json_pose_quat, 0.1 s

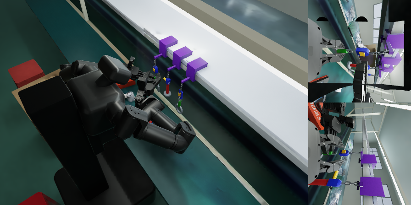R 383 120 299, 77 63 -1, 63 -77 0, 54. L 415 158 201, 68 -69 -24, -71 -70 0, 18. Camera -234 -789 1292, 37 54 -76, 82 -57 -1
{"right": {"position": [0.383, 0.120, 0.299], "rotation": [0.236, -0.669, -0.239, -0.663], "gripper": 0.054}, "left": {"position": [0.415, 0.158, 0.201], "rotation": [0.240, 0.728, -0.304, 0.566], "gripper": 0.018}}

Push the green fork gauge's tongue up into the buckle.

{"right": {"position": [0.392, 0.129, 0.300], "rotation": [0.246, -0.666, -0.248, -0.659], "gripper": 0.055}, "left": {"position": [0.414, 0.158, 0.205], "rotation": [0.232, 0.730, -0.300, 0.568], "gripper": 0.000}}
